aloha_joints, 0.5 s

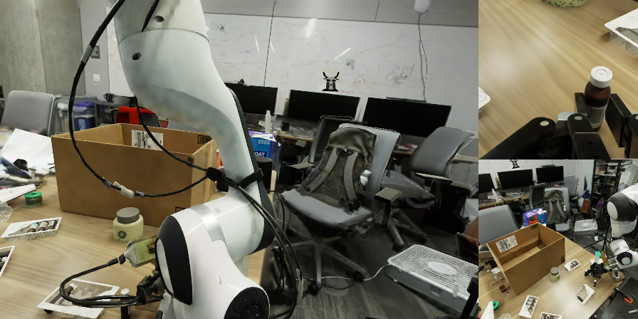R joints -7 43 -25 -137 105 104 4, 440 -70 37, 58 65 -48, 75 -66 1, 17. Camera 27 -302 449, 95 17 -27, 20 -97 9
[-0.128, 0.757, -0.428, -2.397, 1.829, 1.821, 0.077, 0.21]

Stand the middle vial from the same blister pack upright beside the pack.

[-0.137, 0.783, -0.420, -2.386, 1.830, 1.795, 0.075, 0.00]
